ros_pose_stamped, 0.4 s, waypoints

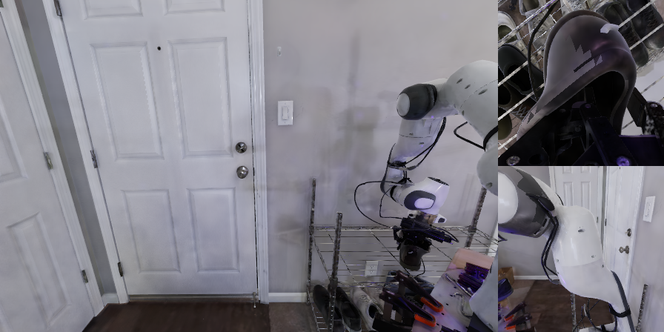R 291 -382 -125, 17 5 -98, 95 25 17, 36. Camera 55 616 499, 79 -55 -26, -58 -81 -4
pose: {position: {x: 0.2910, y: -0.3816, z: -0.1250}, orientation: {x: 0.608, y: 0.789, z: 0.072, w: 0.050}}
gripper: {position: 0.0361}

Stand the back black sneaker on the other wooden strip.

pose: {position: {x: 0.2957, y: -0.3870, z: -0.1325}, orientation: {x: 0.608, y: 0.789, z: 0.070, w: 0.050}}
gripper: {position: 0.0000}
